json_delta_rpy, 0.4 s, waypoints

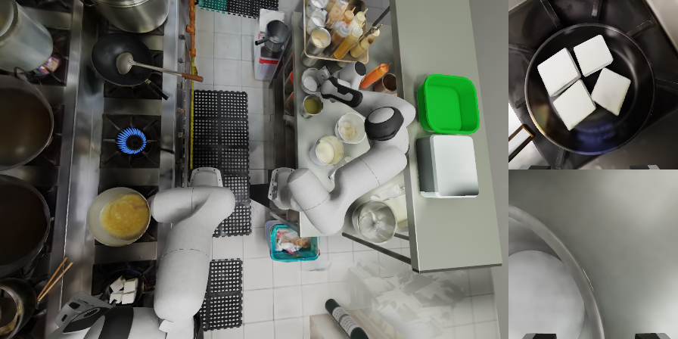R 631 -464 67, 17 13 -98, -75 -62 -22, 41. L -404 591 163, 1 0 -100, 52 85 1, 41. Camera 54 105 1045, 9 -15 -98, -1 -99 15

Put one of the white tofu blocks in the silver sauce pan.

{"right": {"position": {"x": -13.0, "y": -8.4, "z": 67.7}, "rotation": {"roll": 0.2, "pitch": 0.2, "yaw": 0.1}, "grip": 0.51}, "left": {"position": {"x": 0.1, "y": -0.1, "z": -0.1}, "rotation": {"roll": 0.0, "pitch": 0.0, "yaw": 0.1}, "grip": 0.54}}
